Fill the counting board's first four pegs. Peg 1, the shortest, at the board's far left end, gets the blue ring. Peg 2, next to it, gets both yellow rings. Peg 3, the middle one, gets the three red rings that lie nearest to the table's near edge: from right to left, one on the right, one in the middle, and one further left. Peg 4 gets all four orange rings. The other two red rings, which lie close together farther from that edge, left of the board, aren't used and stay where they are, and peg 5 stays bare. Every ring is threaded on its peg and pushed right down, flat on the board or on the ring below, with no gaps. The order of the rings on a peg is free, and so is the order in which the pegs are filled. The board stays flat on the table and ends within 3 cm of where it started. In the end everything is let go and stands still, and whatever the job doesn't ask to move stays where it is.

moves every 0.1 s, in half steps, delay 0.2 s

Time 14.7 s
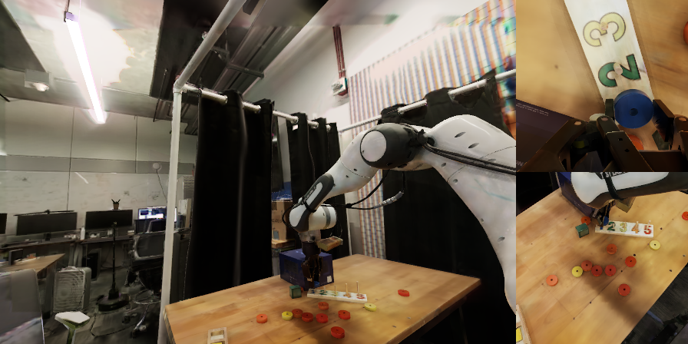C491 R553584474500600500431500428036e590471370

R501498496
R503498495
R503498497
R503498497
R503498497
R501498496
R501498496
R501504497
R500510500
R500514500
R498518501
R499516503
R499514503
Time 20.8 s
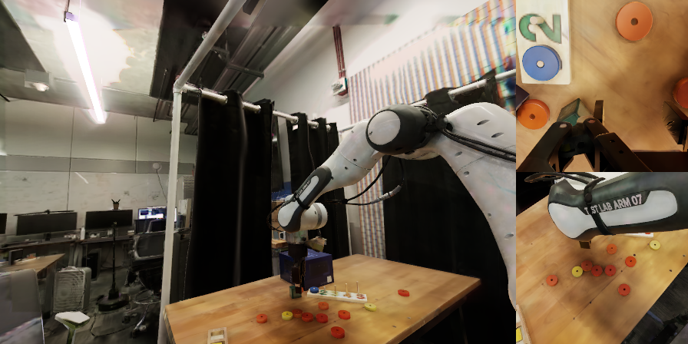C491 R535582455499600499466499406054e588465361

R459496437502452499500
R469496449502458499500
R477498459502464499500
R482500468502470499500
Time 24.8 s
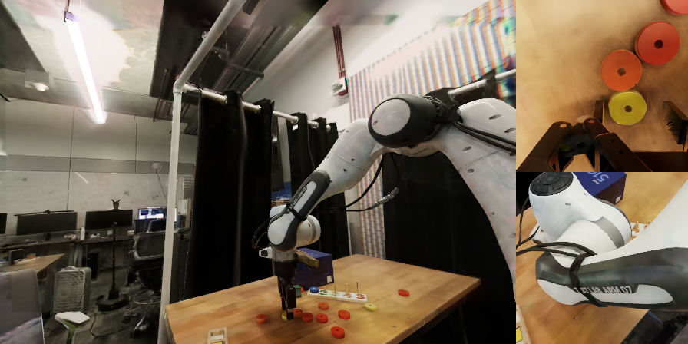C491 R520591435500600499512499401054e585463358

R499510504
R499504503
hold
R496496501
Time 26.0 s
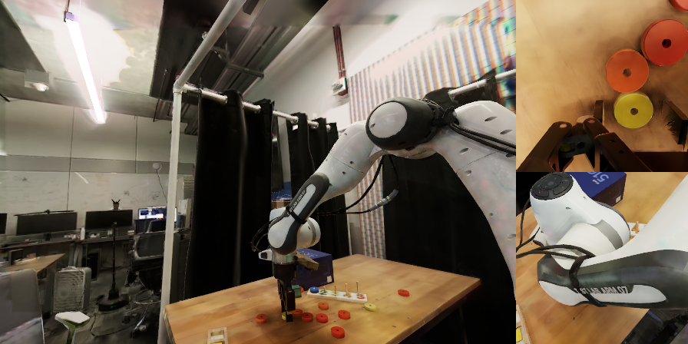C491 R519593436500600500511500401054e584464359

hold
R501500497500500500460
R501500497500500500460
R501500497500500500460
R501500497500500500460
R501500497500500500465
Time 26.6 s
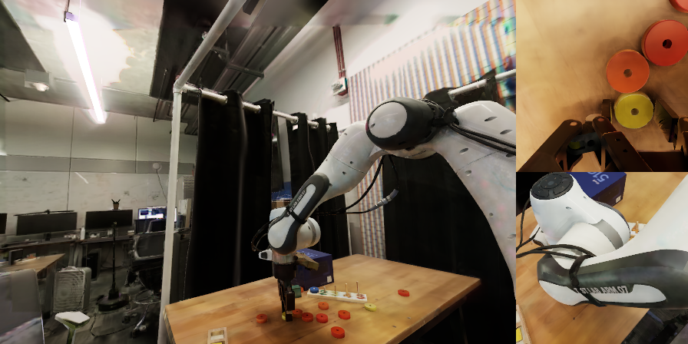C491 R519593436500600500511500401038e584464359

R501500497500500500466
R501500497500500500466
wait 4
R501486497
R501470497
R512432505500508500490
R520396510500516500490
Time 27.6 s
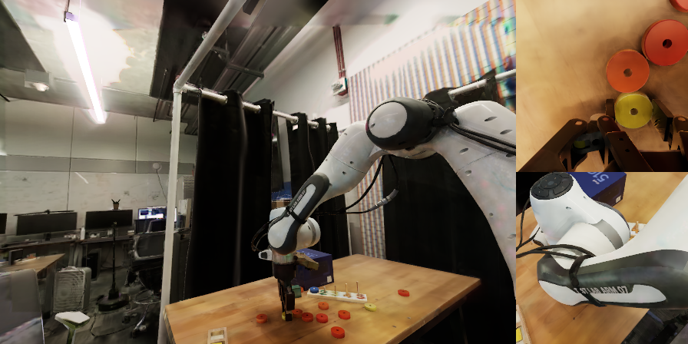C491 R519593436500600500511500401035e585464358

R540396527500522500490
R556412539498526501490
R569438545497528503490
R551466534495520504490
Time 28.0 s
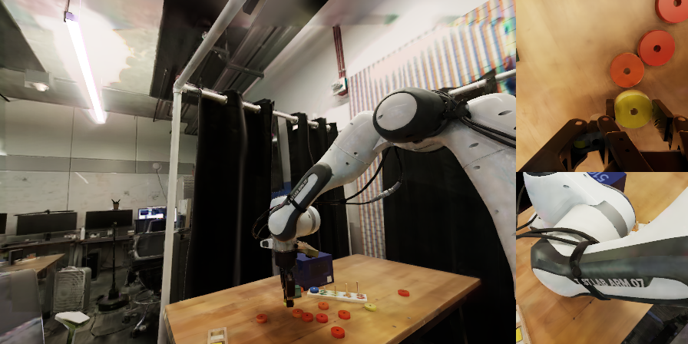C491 R523582439501600501505501400035e587461354

R551488536495520504490
R551500541495522504490
R559506548495524504490
R547506542495520506490
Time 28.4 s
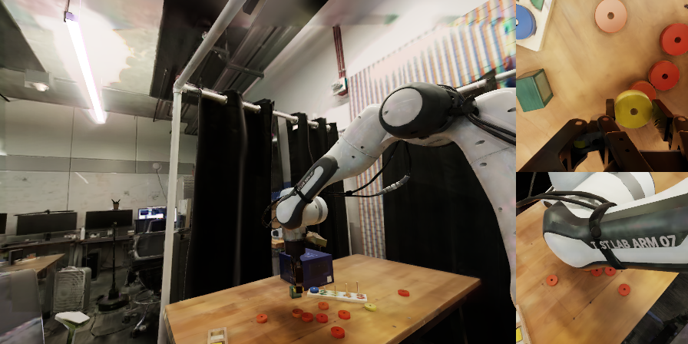C491 R533576445502600502493502400035e590459353

R549508548495520506490
R548512552495522506490
R555514560495524506490
R542512552495520506490
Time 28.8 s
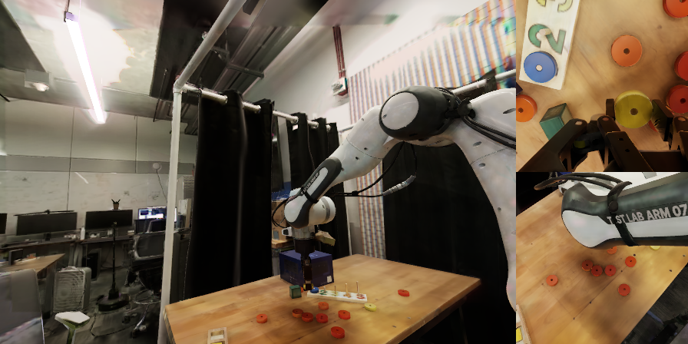C491 R543577451502600501483502401035e592460354

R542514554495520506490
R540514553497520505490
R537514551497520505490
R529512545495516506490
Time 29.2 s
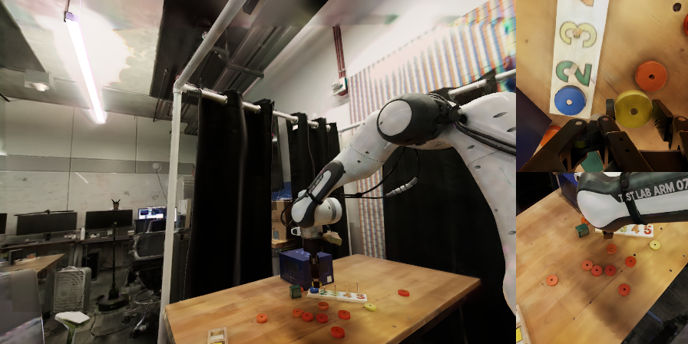C491 R552578458502600501473502404035e593461357

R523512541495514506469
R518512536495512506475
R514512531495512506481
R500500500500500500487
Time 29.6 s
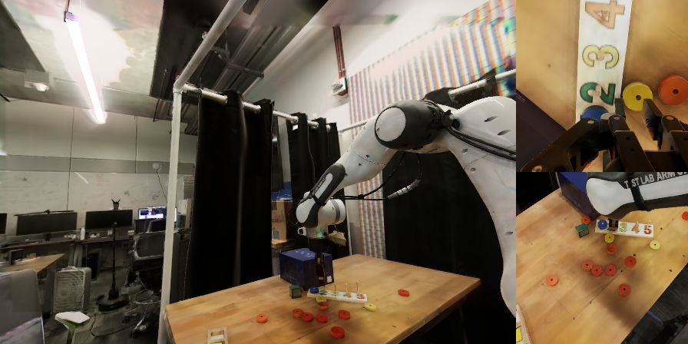C491 R559579463502600501466502406016e594462360

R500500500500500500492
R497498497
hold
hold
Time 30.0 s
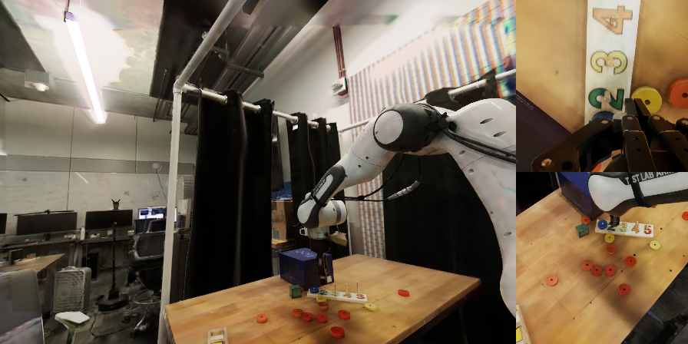C491 R560580464502600501464502407000e594463361

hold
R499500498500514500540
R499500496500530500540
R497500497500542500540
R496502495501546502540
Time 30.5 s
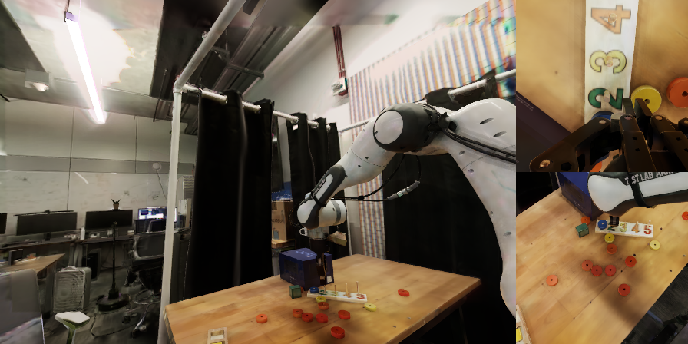C491 R560580464502600501461502408008e594463361

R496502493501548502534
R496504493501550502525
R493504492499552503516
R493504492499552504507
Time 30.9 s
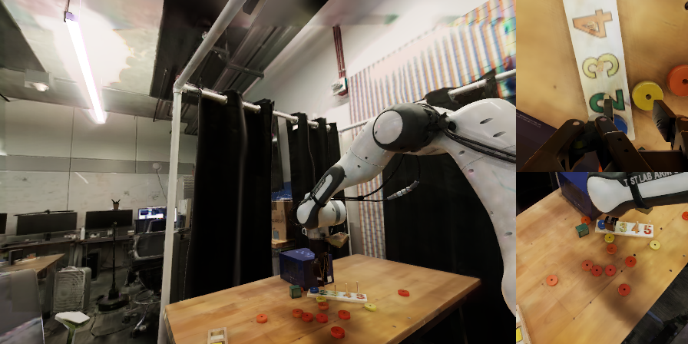C491 R560580464503600501441503419042e594463361

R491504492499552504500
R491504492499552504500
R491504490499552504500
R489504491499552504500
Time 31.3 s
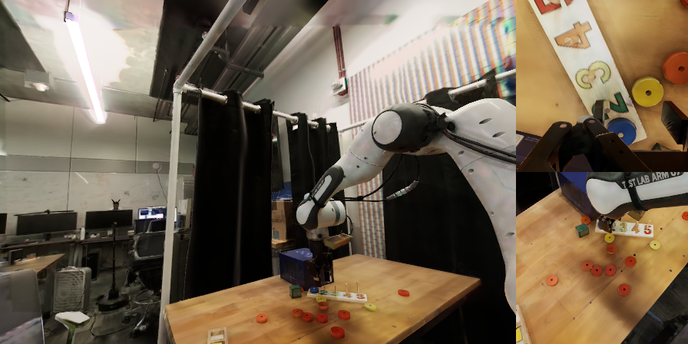C491 R560580464504600501422503437054e593463361

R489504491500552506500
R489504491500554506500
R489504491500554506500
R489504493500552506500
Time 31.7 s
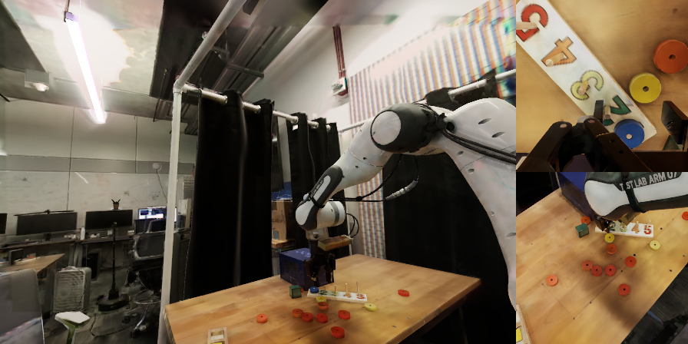C491 R559581463504600500409503459054e592463361

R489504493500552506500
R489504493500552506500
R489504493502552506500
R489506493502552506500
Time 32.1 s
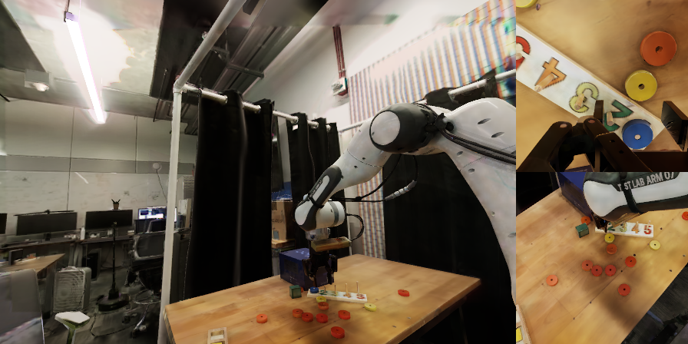C491 R559581462503600500401503484054e591463360

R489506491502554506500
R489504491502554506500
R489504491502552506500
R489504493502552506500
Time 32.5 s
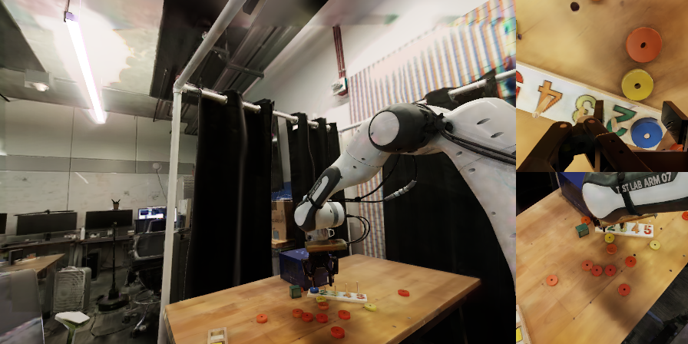C491 R558582462503600500401503511054e590463360

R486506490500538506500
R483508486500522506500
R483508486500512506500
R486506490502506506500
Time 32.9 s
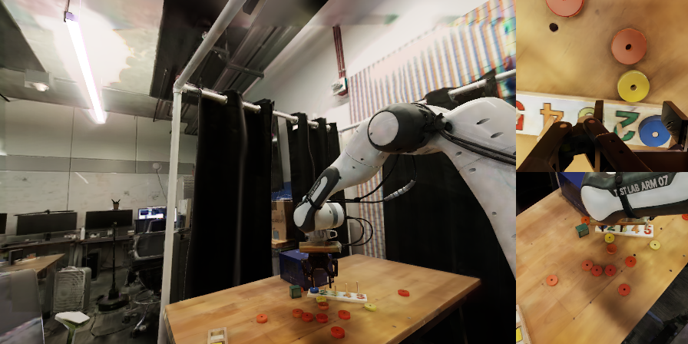C491 R557582461503600500405503532054e590463359

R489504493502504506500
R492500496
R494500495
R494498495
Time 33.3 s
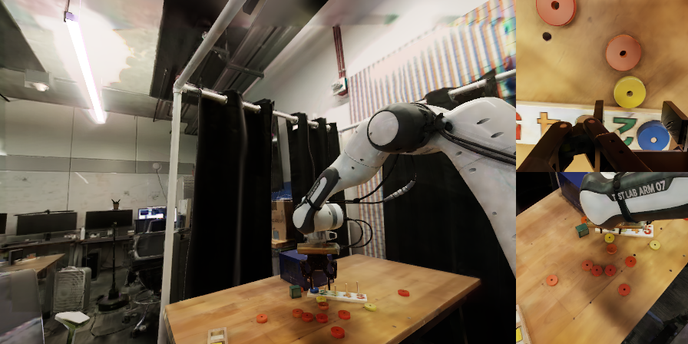C491 R556583460502600500406502535054e589463359

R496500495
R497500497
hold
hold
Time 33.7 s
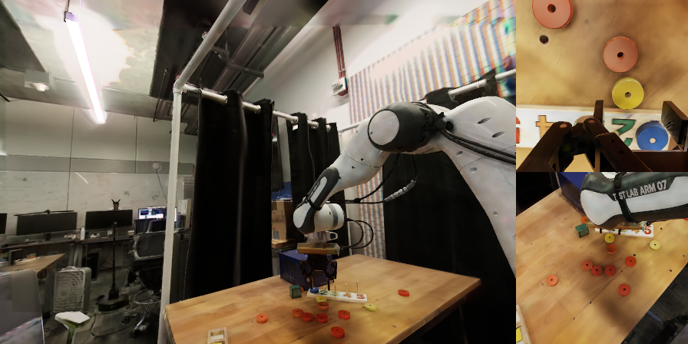C491 R556583460500600500407500537054e589463359

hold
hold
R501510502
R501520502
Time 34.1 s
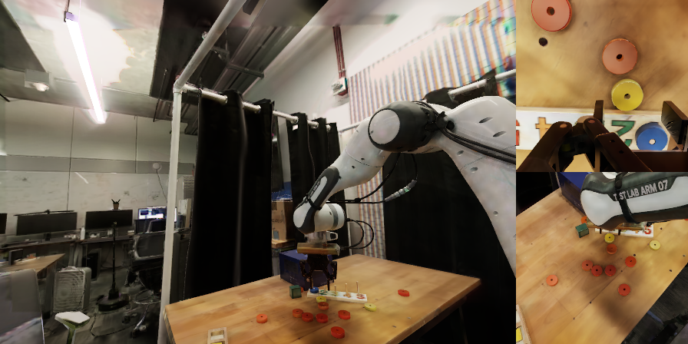C491 R555583459500600500407500537054e589463359

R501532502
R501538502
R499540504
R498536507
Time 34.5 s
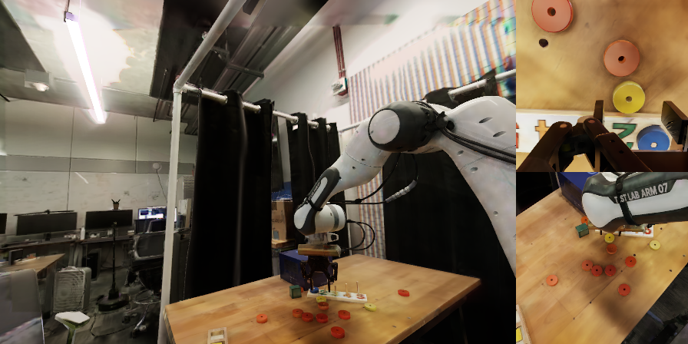C491 R556585459500600500407499536054e589463359

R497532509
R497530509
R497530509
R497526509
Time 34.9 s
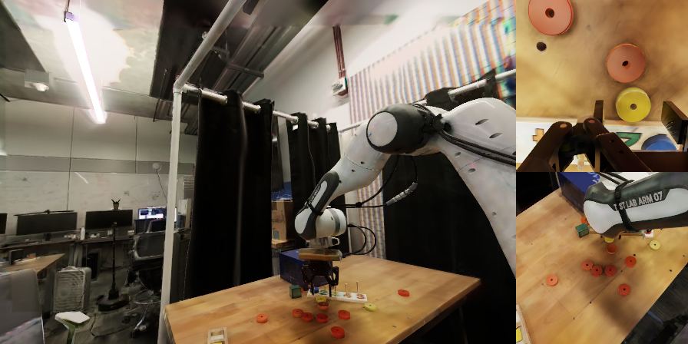C491 R556588458500600500407500536054e589463360

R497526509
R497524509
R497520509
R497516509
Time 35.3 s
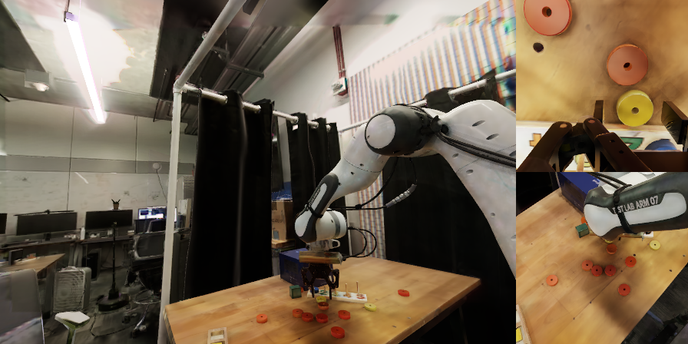C491 R556591458500600501407500536054e588464361

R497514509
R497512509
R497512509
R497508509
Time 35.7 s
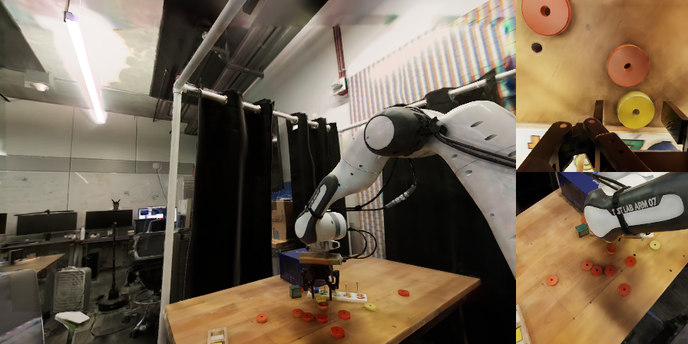C491 R556592459500600500407500536054e588465361

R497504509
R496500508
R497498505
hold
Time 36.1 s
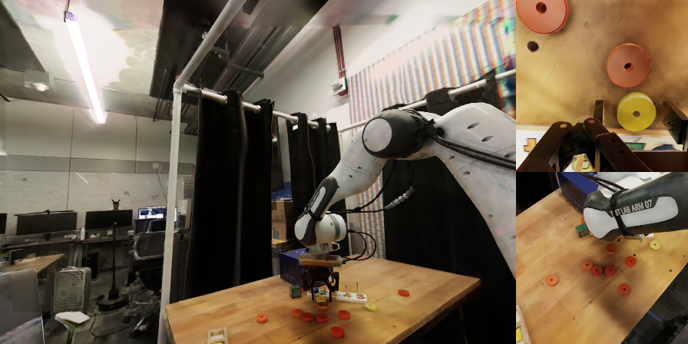C491 R556593459500600500407500536054e588465362

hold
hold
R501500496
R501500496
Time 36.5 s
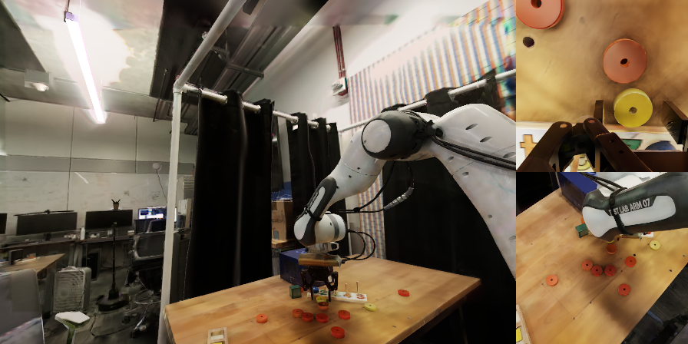C491 R555593460500600501407500536054e587466363

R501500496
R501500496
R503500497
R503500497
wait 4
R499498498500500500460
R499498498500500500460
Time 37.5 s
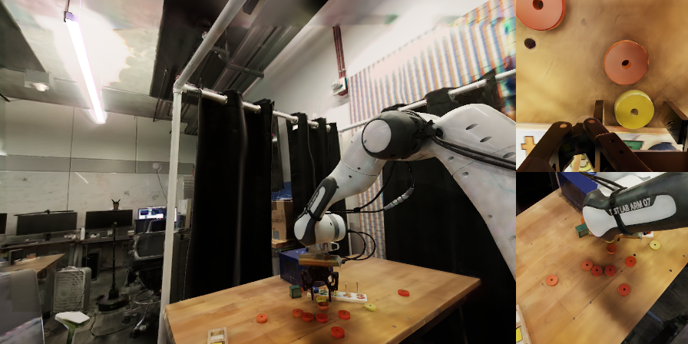C491 R556593460500600500407500536054e588466363

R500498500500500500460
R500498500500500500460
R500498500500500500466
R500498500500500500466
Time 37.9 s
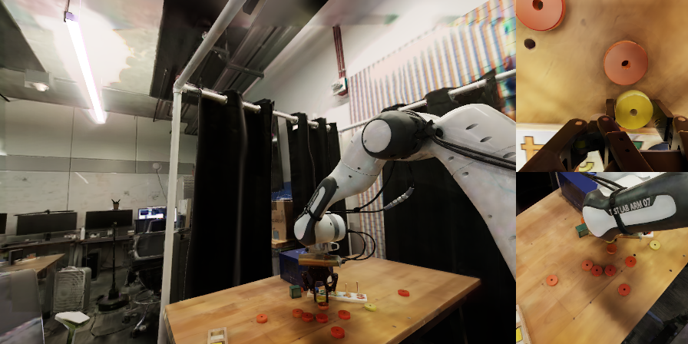C491 R556593460500600500407500536035e588466363

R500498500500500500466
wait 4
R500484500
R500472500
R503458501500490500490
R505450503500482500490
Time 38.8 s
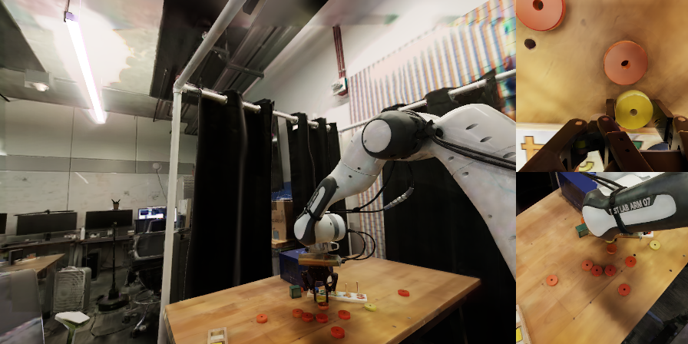C491 R555593460500600500407500536035e588466363

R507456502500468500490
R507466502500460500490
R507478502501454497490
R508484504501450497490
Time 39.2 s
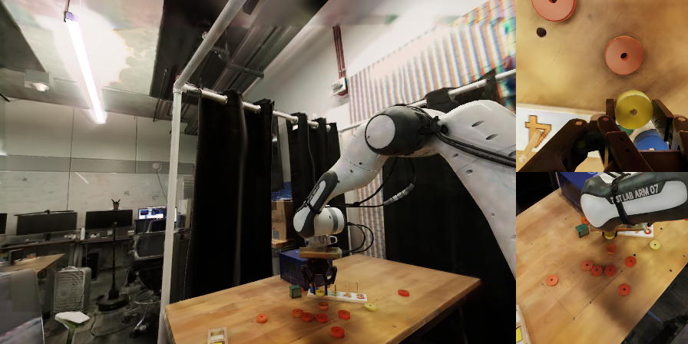C491 R555586460499600499404499526035e589464361

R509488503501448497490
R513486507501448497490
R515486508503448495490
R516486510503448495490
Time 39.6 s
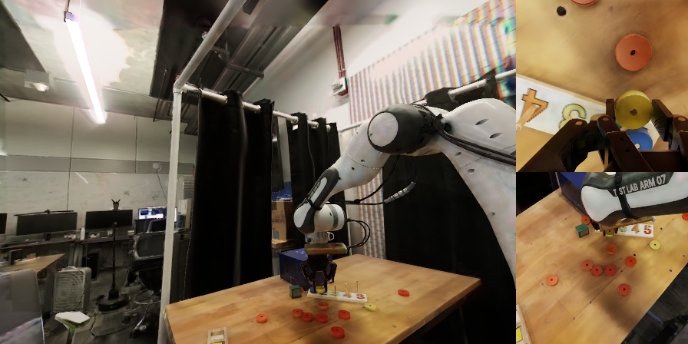C491 R555584461498600499400498502035e590463360

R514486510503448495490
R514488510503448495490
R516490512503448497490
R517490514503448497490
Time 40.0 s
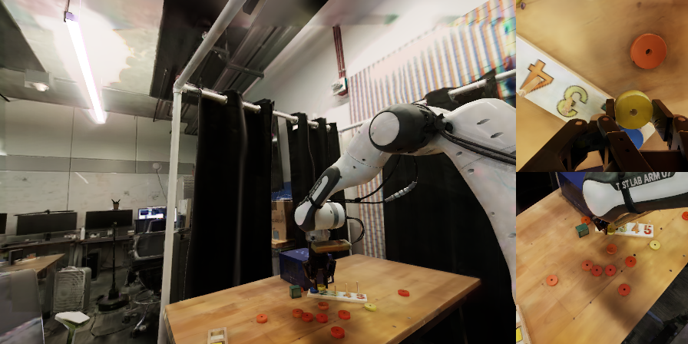C491 R556583462498600499403498476035e591463361

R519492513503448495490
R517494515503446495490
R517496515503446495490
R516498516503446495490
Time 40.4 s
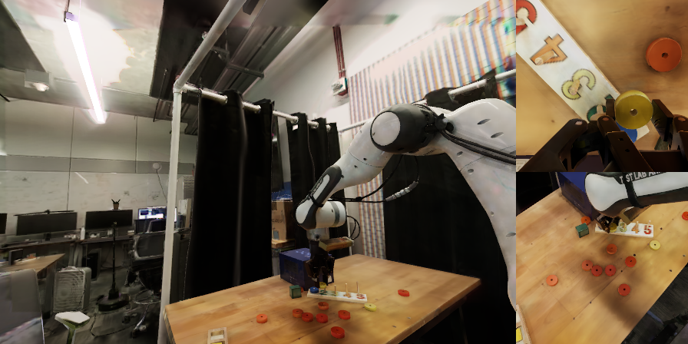C491 R558581463498600499412498452035e592463361

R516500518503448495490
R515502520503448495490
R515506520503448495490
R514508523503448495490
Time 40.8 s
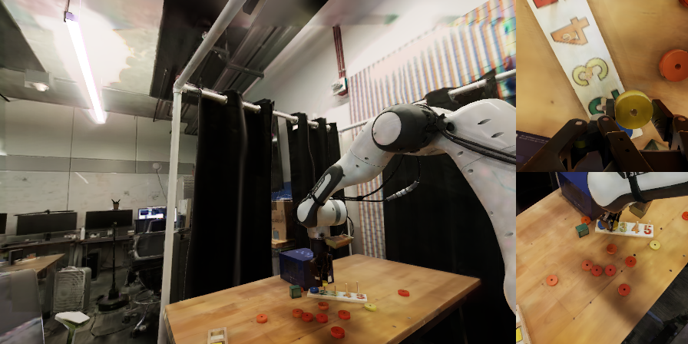C491 R559580464498600499428498431035e594463361

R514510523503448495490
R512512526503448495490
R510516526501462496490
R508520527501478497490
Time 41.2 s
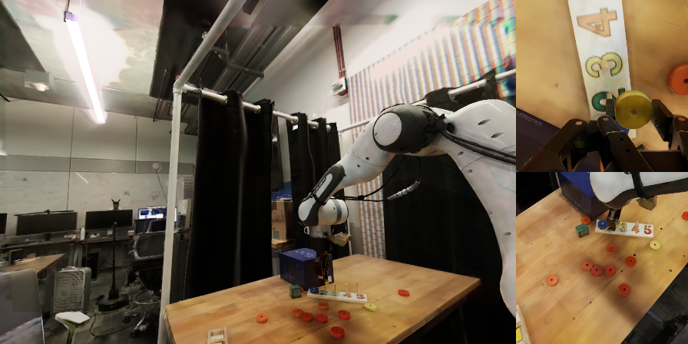C491 R561580465498600499448498414035e595464362

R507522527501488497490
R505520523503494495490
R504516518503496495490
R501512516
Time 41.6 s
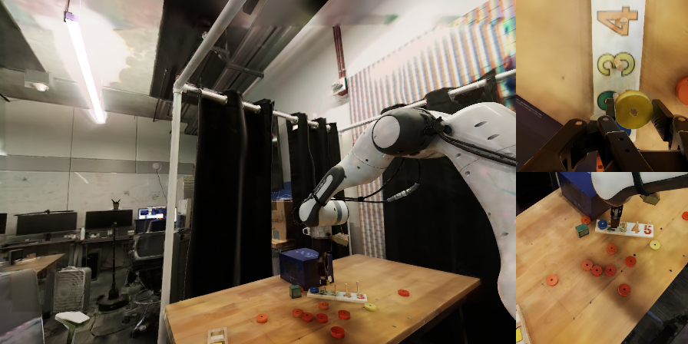C491 R562581467498600499459498409035e595465364

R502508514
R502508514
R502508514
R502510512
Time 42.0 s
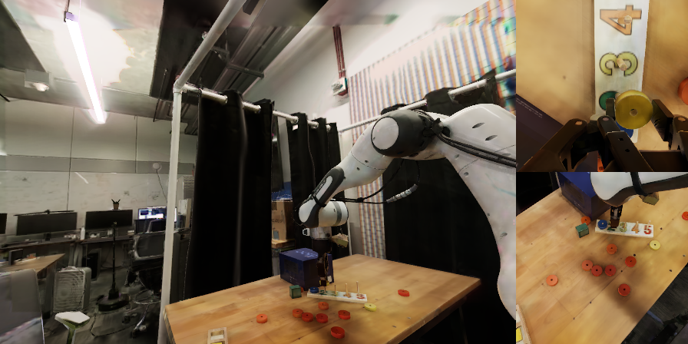C491 R562581468499600499459498409035e595465365

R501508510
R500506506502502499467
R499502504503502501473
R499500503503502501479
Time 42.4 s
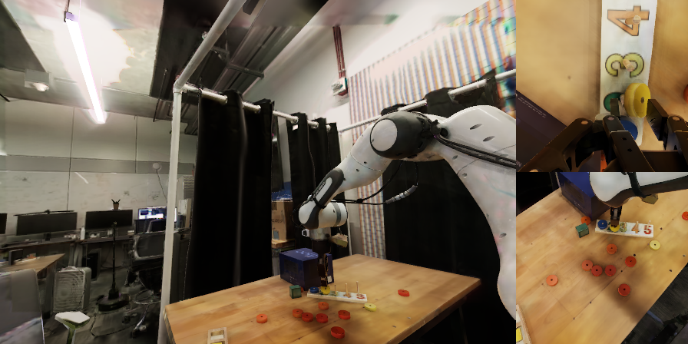C491 R562582469500600499461499408024e595466366

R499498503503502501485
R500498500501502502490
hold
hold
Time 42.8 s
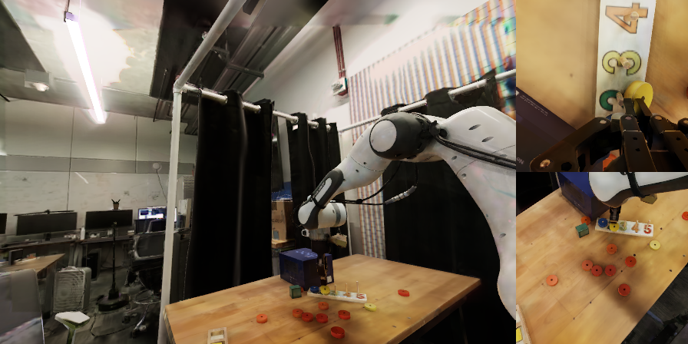C491 R562582470500600500461500408001e595466366

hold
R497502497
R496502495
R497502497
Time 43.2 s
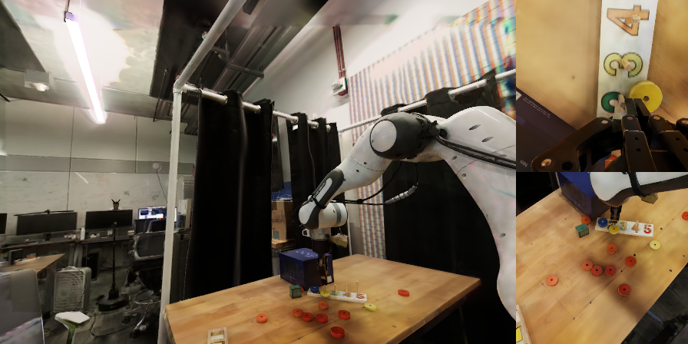C491 R563582470500600500460500408001e595466366

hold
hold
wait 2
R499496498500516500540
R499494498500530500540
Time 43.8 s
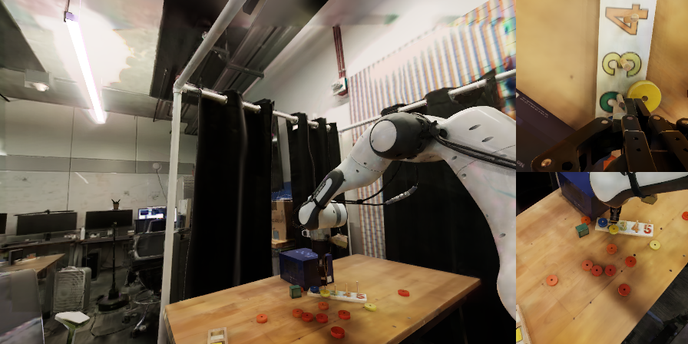C491 R562583469500600500460500408001e595466366

R499492498500540500540
R499492498500546500534
R501490497499548498525
R501488497501550497517
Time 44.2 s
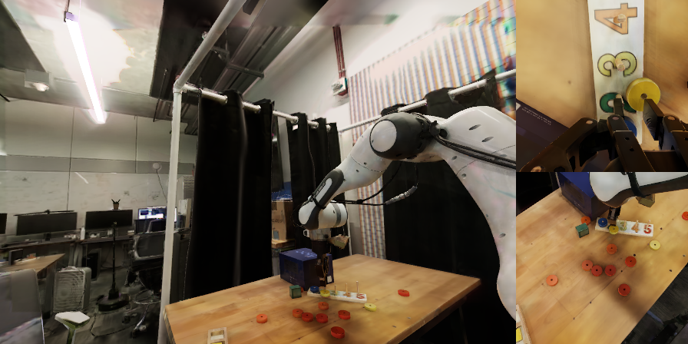C491 R562583469499600499448499415025e595466366

R501486496501550497508
R498486494501550497500
R500484492500550500500
R499484490500550500500
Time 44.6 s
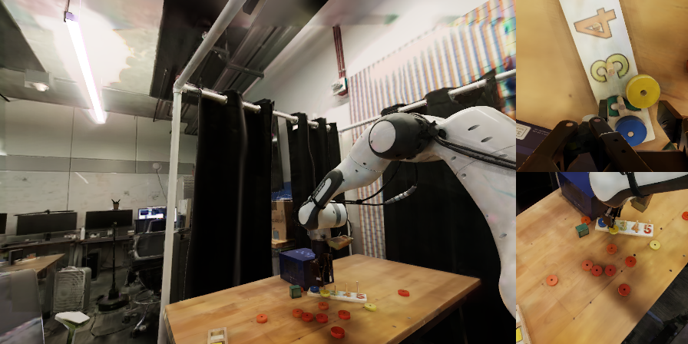C491 R562583470500600500428499431046e594466366

R501484489499550498500
R502484487499550498500
R502486485499550498500
R501486483499550498500
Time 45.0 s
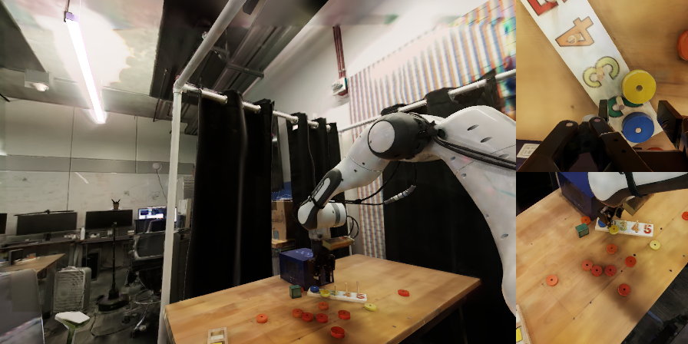C491 R562582470499600500413499451046e593466365

R500488481499550498500
R500488481499550498500
R499488477499536498500
R499490475501522497500
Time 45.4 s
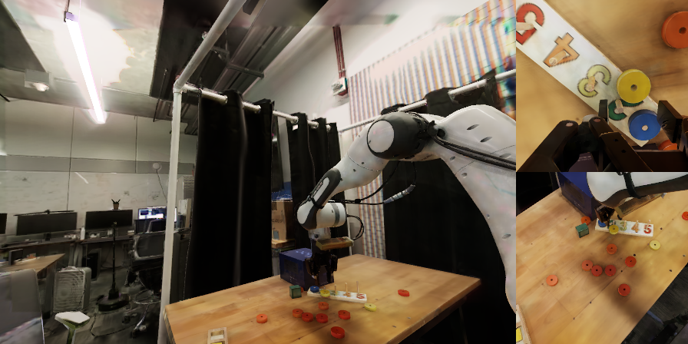C491 R561582469499600500403499475046e592466365

R501490477502512499500
R502490480502506499500
R505488484
R505488488
